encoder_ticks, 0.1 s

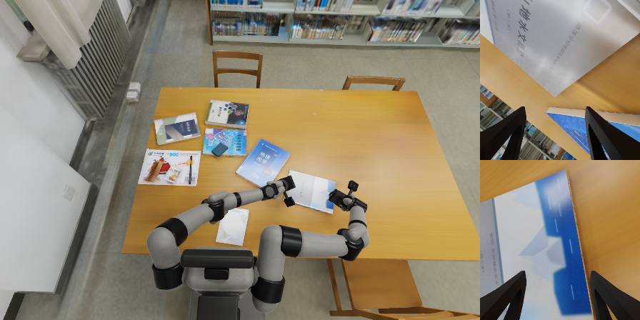R joints -30 75 -45 -65 100 28 -15, 414 -555 64, 57 6 -82, -40 -85 -34, 55. L joints -41 -30 -80 -37 -62 8 -32, 484 -311 73, 52 -43 -74, -12 82 -56, 53. Camera -117 -45 1287, 52 -1 -85, 2 -100 2
1711,2900,1539,1307,3188,2371,1881,55,1576,1706,1141,1626,1340,2135,1682,53

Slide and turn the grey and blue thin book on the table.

1712,2900,1539,1307,3188,2370,1880,56,1585,1708,1149,1621,1331,2128,1671,55
